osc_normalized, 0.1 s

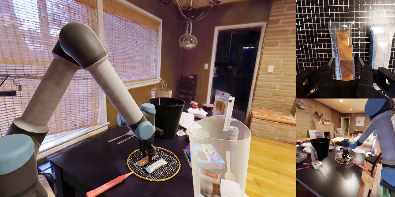R 539 -33 36, 0 0 -100, -7 -100 0, 41. Camera -6 -563 545, 70 68 -22, 70 -71 2

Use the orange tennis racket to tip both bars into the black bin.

[-0.006, 0.000, 0.058, 0.000, 0.000, 0.000, 0.04]
